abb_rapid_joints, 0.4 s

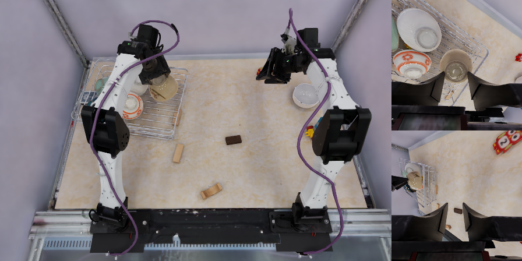R joints 1 112 105 -47 -30 16, 473 -209 197, 50 52 -70, 6 -82 -56, 39. L joints -14 123 126 -61 -8 -36, 499 184 180, 52 1 -86, 35 -92 20, 59. Camera -162 16 957, 48 3 -88, 0 -100 -3
T_ROB_R: MoveAbsJ [0.7,111.6,105.0,-47.0,-30.0,15.9], vmax, fine, tool0;
T_ROB_R: g_MoveTo 38.8;
T_ROB_L: MoveAbsJ [-14.2,123.5,126.0,-61.4,-8.2,-36.2], vmax, fine, tool0;
T_ROB_L: g_MoveTo 59.4;

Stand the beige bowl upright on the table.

T_ROB_R: MoveAbsJ [4.4,107.7,98.7,-36.5,-41.7,29.3], vmax, fine, tool0;
T_ROB_R: g_MoveTo 39.7;
T_ROB_L: MoveAbsJ [-12.1,110.6,110.1,-47.1,-0.6,-50.6], vmax, fine, tool0;
T_ROB_L: g_MoveTo 19.2;
